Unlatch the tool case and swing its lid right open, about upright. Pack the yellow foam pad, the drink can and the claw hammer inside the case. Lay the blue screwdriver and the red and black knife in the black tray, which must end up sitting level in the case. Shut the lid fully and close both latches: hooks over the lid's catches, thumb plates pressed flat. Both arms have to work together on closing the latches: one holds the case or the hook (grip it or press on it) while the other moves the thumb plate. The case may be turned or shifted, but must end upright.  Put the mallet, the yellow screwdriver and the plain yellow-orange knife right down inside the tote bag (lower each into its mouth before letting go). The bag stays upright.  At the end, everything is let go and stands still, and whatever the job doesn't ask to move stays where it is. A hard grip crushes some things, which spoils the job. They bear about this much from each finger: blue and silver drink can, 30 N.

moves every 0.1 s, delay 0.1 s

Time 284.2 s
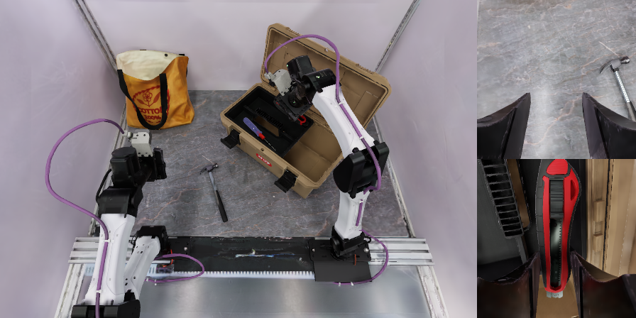C561 R544687400483588544572481566035 L428688354502555583600499498056

R492521509487494506490
R491511503491495506490
R490508500493495506490
R490505497495496506490
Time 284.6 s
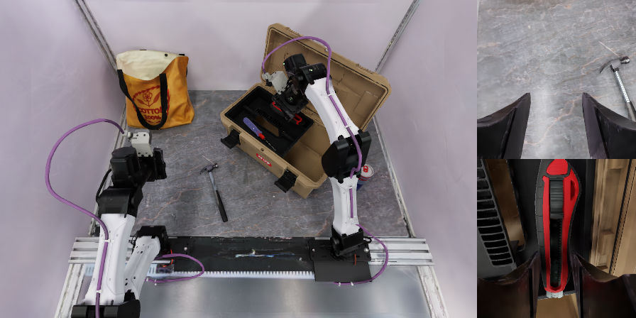C561 R543698405481593530571492570035 L428688354502555583600499498056

R490501500497496506490
R491503502499497506490
R492502502500497505490
R493502501502498505490
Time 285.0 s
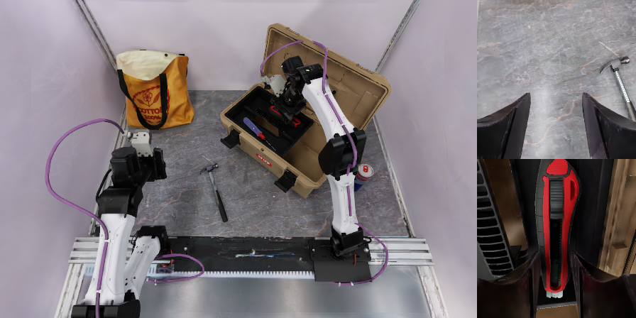C561 R542701405480594526570495571035 L428688354502555583600499498056

R492503502502498505490
R492503503502498505490
R491495505505498506490
R491496504504498506490
